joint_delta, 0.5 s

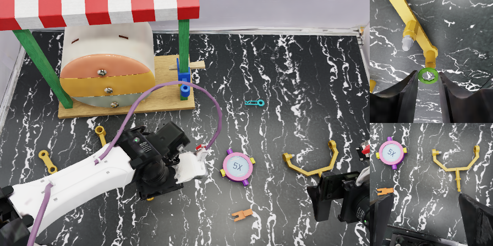R joints -1 31 52 -57 -11 -6, 175 -278 236, 80 17 -57, 21 -98 0, 89. L joints -46 95 67 -54 4 27, 203 96 73, 6 -16 -99, -96 -30 -1, 27. Camera -7 10 853, 44 1 -90, 3 -100 0

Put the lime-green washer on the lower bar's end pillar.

R500500500500500500501 L473585591420462478473
